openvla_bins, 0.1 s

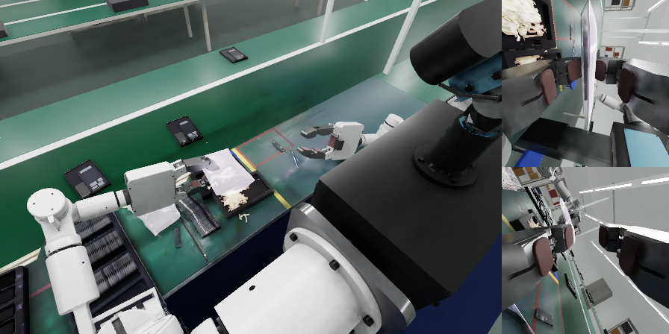R 198 -92 955, -89 7 -44, 13 -90 -41, 56. L -116 9 860, 82 -26 52, 18 -74 -65, 17. Camera 832, -1 -64 -76

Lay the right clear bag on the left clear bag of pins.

126 117 127 131 129 135 133 123 130 125 126 127 126 43
